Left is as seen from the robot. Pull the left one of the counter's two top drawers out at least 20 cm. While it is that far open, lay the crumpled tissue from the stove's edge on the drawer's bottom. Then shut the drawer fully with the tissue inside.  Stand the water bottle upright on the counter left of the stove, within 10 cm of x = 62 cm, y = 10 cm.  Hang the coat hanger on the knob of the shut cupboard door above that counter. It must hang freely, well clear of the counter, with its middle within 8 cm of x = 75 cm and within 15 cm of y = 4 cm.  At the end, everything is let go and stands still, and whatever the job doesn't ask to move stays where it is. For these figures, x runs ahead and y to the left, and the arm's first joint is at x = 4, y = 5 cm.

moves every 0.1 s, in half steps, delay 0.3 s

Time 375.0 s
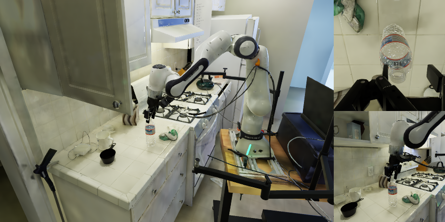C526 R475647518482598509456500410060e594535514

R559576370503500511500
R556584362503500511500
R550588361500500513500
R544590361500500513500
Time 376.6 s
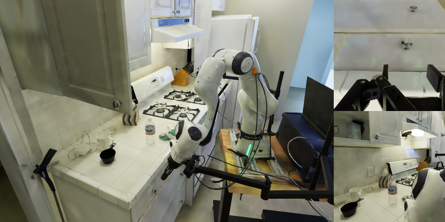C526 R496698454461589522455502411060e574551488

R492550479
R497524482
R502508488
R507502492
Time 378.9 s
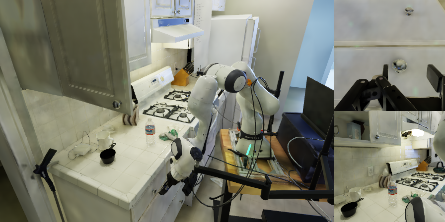C526 R493717450455587522456500410060e566566478

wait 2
R487512506
R475524513
R455546523
R438566528
R431580524
R431586517
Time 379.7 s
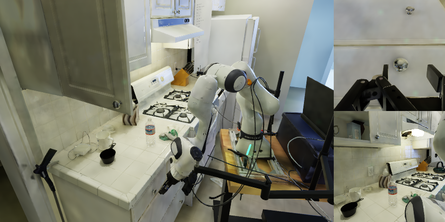C526 R493717451455586522455500411060e565566479

R441578508
R449568502
R461550496
R471536493
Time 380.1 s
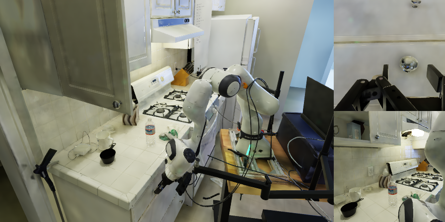C526 R486724457455586523454500411060e561572480

R478526491
R482520490
R487518494
R492514498
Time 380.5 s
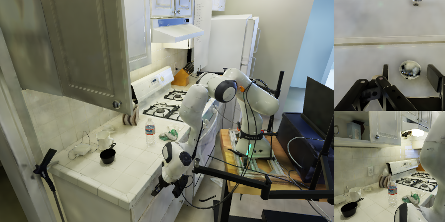C526 R482729457455586523454500411060e558578480

R496510499
R500504500
hold
R502496501
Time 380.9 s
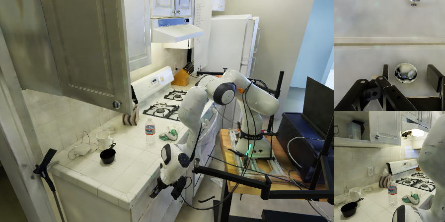C526 R480731456455587522456500410060e557581479

R504494501
R504496501
R504496501
R504496501
R504496501
R504496501
R504496501
R504496501501502498460
R504496501501502498460
R504496501501502498460
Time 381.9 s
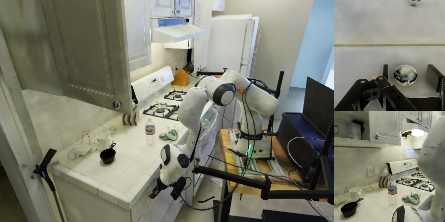C526 R480732456455587522456500410060e557581479

R504496501500500500460
R499496497500500500463
R496496492499500502468
R496496492499500502468
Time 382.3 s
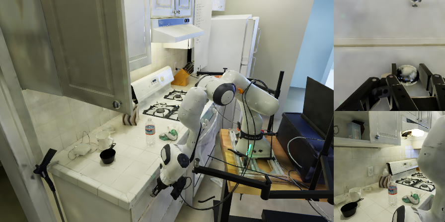C526 R480732457456587522455500411036e557581479

R496496492499500502468
R496496492
R496496492
R496496492
R496496492
R496496492
R496496492
R496496492
R496496492
R496496492
R496496492
R496496492
R496496492
R496496492
R496496492
R496496492
R496496492
R496496492
R516496484
R533496475
R564496460
R591496446
R614496434
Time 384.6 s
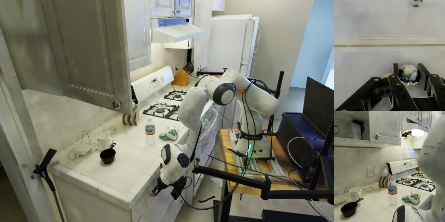C526 R481732457456587523455500411033e557581479

R627496428
R629496427
R629496427
R624496429
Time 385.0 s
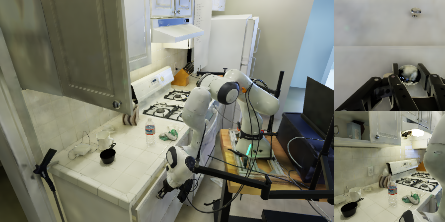C526 R490732452455586524455501411033e560578475

R619496432
R617496433
R614496434
R609496437
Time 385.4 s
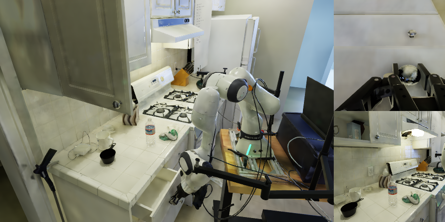C526 R508732444455586524455502411033e566574469

R604496439
R584496448
R567496457
R539496471
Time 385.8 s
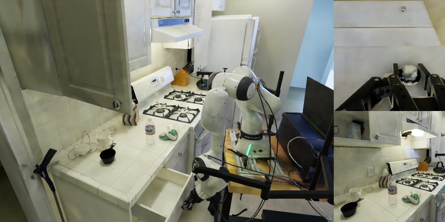C526 R525732435454586524455501411033e571571465

R516496482
R501496490
R496496492
R496496494
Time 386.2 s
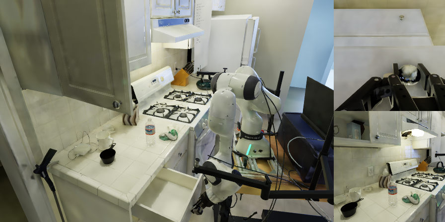C526 R535732430455586523455500411033e575570461

R496496494
R496496494
R496496494
R496496494
R496496494
R496496494
R496496494
R496496494
R496496494499500497528
R496496494499500497528
R496496494499500497528
R497500503499500497519
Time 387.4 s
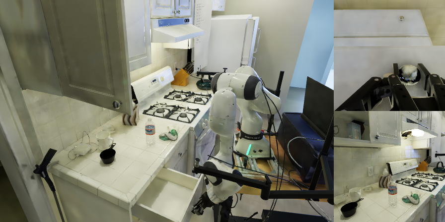C526 R535732430455586523455500411033e575570461

R498506512501500496510
R503512518
R506514521
R506514521
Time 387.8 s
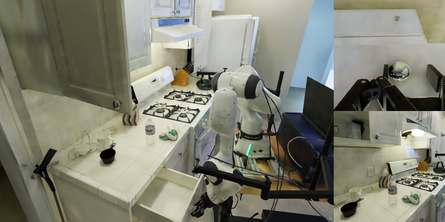C526 R534730427454586521456498410060e575569462

R507512517
R507510511
R505508504
R502504501
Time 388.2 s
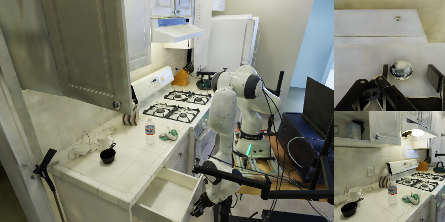C526 R534730428454586522456499410061e575569462

hold
hold
hold
hold
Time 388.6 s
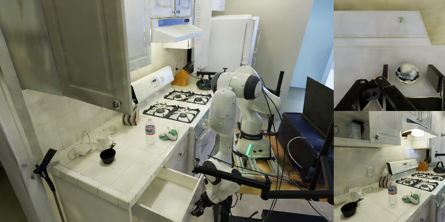C526 R535731429455587522456500410061e575570462

R499500497
R499500496
R499500496
R499500496
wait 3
R508482494
R520462492
R531430489
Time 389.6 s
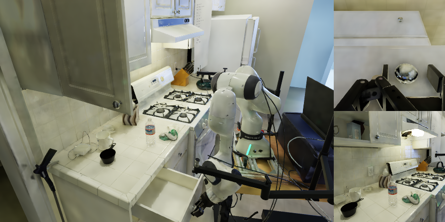C526 R535731429455587522456500410061e575570462

R540398494500500500500
R536372520497500495500
R529356547497500491500
R520340580493500483500
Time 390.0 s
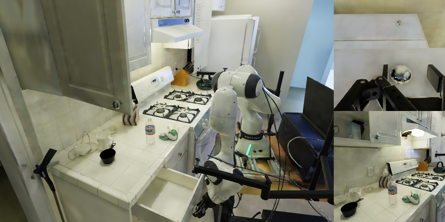C526 R538728426457588521455500410061e576567463

R518332600490500478500
R512332624487502475500
R512338637487504477500
R508358654487506481500
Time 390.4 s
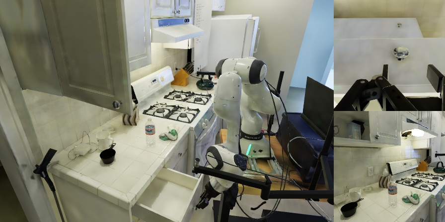C526 R540712428463591519455500411061e582554473

R505376664489508484500
R500402673492512487500
R496420673491514489500
R491436674492516491500
